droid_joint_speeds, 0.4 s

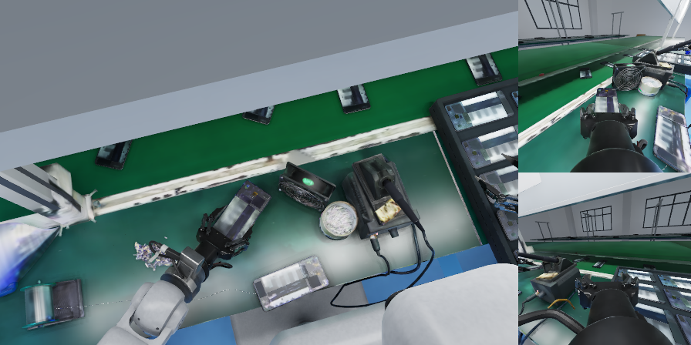R joints -106 69 98 117 38 -24 -68, 296 -437 136, 88 39 -26, 39 -92 -5, 88. L joints 133 -9 -72 -139 -62 15 4, 349 129 52, 55 -63 -55, -75 -66 0, 75. Camera 135 136 1042, 29 -8 -95, -26 -97 0

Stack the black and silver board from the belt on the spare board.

[0.00, 0.00, 0.00, 0.00, 0.00, 0.00, 0.00, 0.00, 0.30, -0.14, -0.05, -0.09, 0.69, -0.24, 0.83, 0.61]
